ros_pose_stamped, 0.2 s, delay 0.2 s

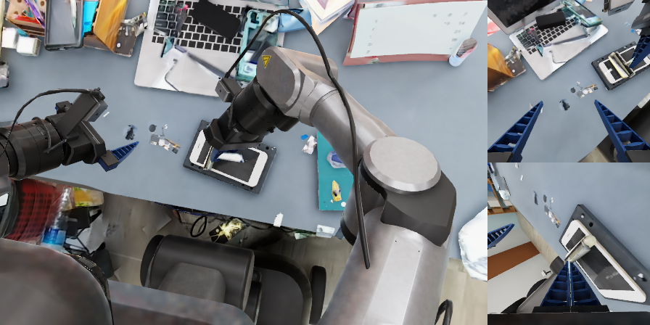R 260 10 57, -46 54 -70, 27 -67 -69, 2. L 287 213 98, 46 -36 -81, -61 -79 0, 100. Camera 183 -169 863, 9 15 -98, 17 -98 -13
right_pose: {position: {x: 0.2596, y: 0.0096, z: 0.0567}, orientation: {x: -0.897, y: -0.218, z: 0.176, w: 0.342}}
right_gripper: {position: 0.0017}
left_pose: {position: {x: 0.2865, y: 0.2135, z: 0.0981}, orientation: {x: 0.900, y: -0.309, z: 0.290, w: 0.099}}
left_gripper: {position: 0.1001}

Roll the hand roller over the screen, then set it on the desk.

right_pose: {position: {x: 0.2617, y: 0.0153, z: 0.0519}, orientation: {x: -0.898, y: -0.222, z: 0.167, w: 0.340}}
right_gripper: {position: 0.0000}
left_pose: {position: {x: 0.2867, y: 0.2136, z: 0.0981}, orientation: {x: 0.900, y: -0.310, z: 0.291, w: 0.098}}
left_gripper: {position: 0.1010}
